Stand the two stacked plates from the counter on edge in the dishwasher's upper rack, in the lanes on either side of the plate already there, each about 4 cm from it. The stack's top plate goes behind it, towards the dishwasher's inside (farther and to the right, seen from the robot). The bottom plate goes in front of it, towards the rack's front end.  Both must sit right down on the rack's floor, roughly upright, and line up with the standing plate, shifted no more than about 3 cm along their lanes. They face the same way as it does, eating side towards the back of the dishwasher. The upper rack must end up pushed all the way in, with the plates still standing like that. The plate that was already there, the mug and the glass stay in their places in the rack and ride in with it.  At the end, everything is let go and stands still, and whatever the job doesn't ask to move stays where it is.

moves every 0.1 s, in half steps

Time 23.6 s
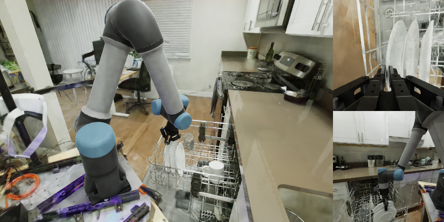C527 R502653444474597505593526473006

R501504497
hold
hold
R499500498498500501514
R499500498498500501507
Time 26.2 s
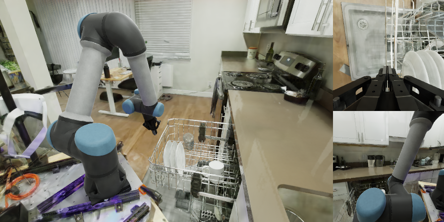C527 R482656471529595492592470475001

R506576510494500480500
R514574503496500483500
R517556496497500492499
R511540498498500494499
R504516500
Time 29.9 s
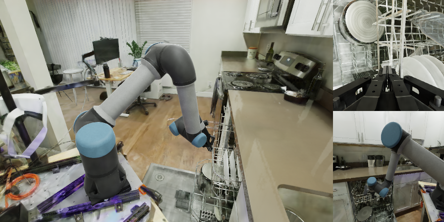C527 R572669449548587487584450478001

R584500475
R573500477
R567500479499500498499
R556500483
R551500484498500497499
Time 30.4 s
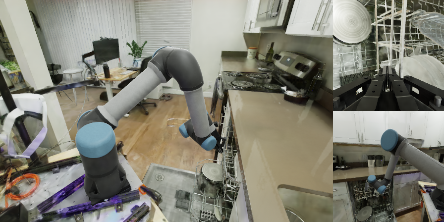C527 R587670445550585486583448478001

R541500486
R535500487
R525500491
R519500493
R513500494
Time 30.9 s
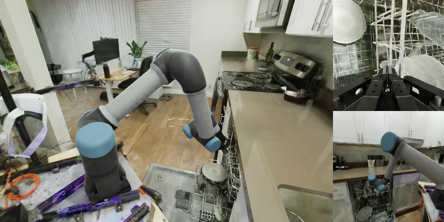C527 R592670443551585486582447478001

R510500494
R508500495
R507500496
R505500497
R504500495
R504500495
R504500495
R502500496
R502500496
R502500496
R502500496
R502500496
R502500496
R502500496
R493498500
R482498502
R454492510
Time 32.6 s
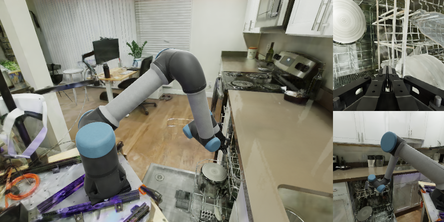C527 R591670443551585486582447478001

R434486516
R415474523
R412466526
R415456526502500499540
R422454524502500499540
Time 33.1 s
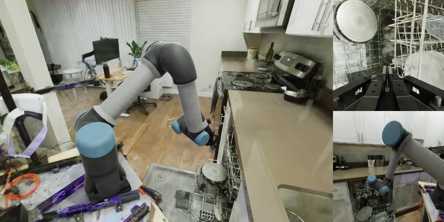C527 R574664448551585486582447478008

R444462517500500500540
R460474511499500498540
R480486506499500498540
R488494503500500500540
R497496502500500500536
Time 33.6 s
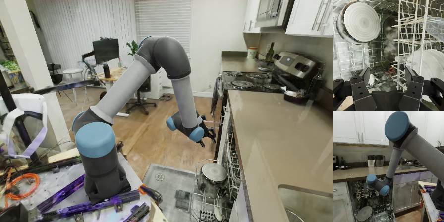C527 R568660449551585485582447478067

R497496502500500500524
R499496503500500500512
R497496502
R497498502
hold
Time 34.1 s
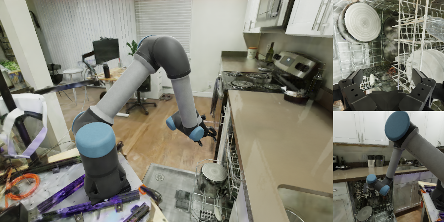C527 R567660450551585485582447478085

hold
hold
hold
hold
hold
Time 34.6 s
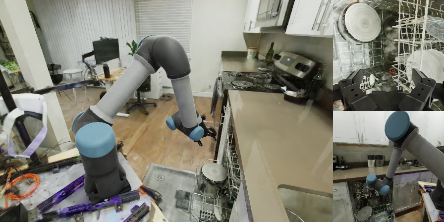C527 R567659450551585485582447478085

hold
hold
hold
hold
hold
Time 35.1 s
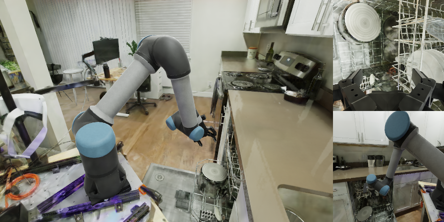C527 R567660450551585485582447478085

hold
hold
hold
hold
hold
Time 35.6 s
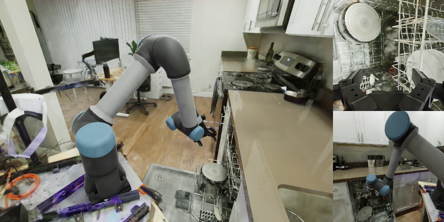C527 R567660450551585485582447478085

done
